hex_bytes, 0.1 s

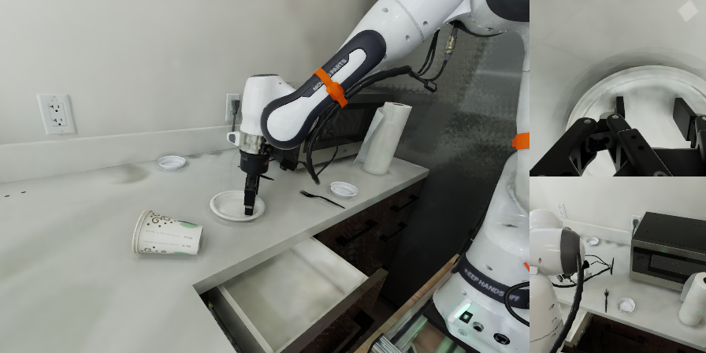R 1 384 613, -1 100 0, -5 0 -100, 50. Camera 396, 5 42 90, 99 -11 0

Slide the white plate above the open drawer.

83E8017FF8008008006FF
